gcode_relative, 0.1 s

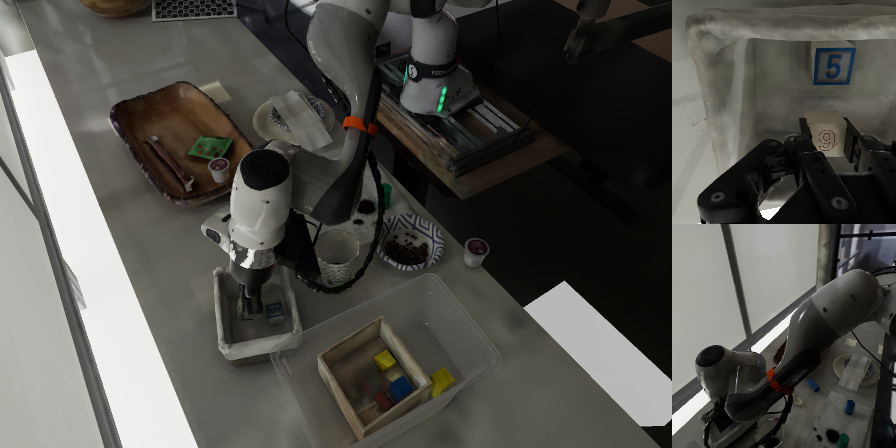R 695 364 58, 21 -5 -98, 30 96 1, 30. Camera 805 874 871, -33 -56 -76, -86 51 0

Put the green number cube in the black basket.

G91 G1 X1.4 Y-0.3 Z-5.7 A0.1 B0.0 C-0.1 S0.1
